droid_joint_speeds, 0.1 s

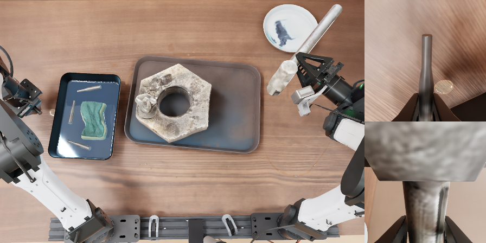R joints -25 101 39 64 -70 -90, 404 -265 218, 71 70 1, -1 0 100, 31. L joints 33 125 96 -64 1 -17, 341 468 48, -4 -5 -100, 77 -64 0, 12. Camera 28 40 913, 30 -1 -95, -2 -100 1

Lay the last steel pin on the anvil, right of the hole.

[0.00, 0.00, 0.00, 0.00, 0.00, 0.00, 1.00, -0.19, -0.03, 0.15, -0.28, -0.05, 0.54, 1.00]
